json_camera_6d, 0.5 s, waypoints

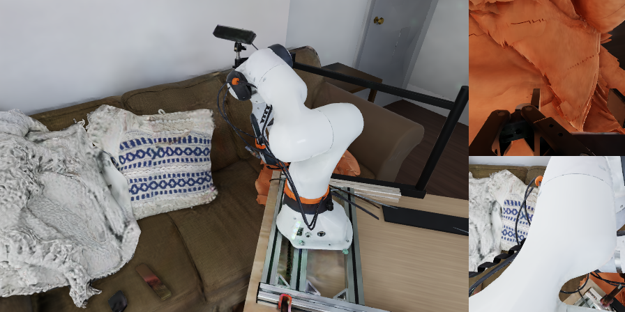R 337 105 1481, 49 74 45, 32 33 -89, 72. Camera 1041, 0 -80 -59
{"arm": {"position": [0.337, 0.105, 1.481], "rotation": [0.810, -0.582, 0.079, 0.323, 0.329, -0.887], "gripper": 0.072}}

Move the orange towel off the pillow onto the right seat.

{"arm": {"position": [0.343, 0.117, 1.488], "rotation": [0.819, -0.566, 0.094, 0.330, 0.331, -0.884], "gripper": 0.071}}
